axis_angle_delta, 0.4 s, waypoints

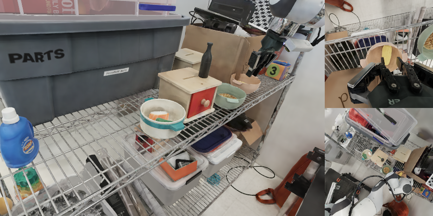R 680 -411 88, 23 5 -97, 12 99 8, 38. Camera 357 382 353, 61 -60 -51, -65 -75 10

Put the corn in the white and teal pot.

position: 1.5 -0.2 -3.6; rotation: -0.11 -0.68 -0.72 1.3; gripper: 3.8
